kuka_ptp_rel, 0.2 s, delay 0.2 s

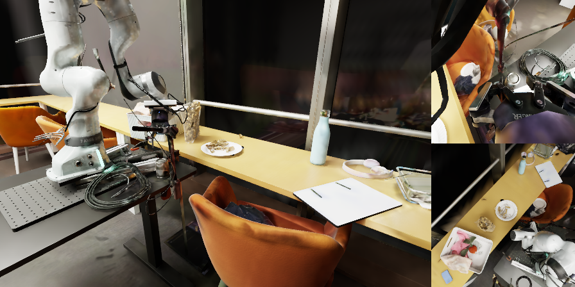R joints 28 -2 -41 -162 -54 125 -22, 218 -189 130, -42 -58 -70, -82 57 3, 68. Camera -306 -961 466, 70 62 -34, 66 -75 -1

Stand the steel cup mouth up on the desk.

PTP_REL {A1 -0.11, A2 0.16, A3 -0.08, A4 -0.21, A5 -0.50, A6 0.46, A7 0.19}
GRIP(67.5)
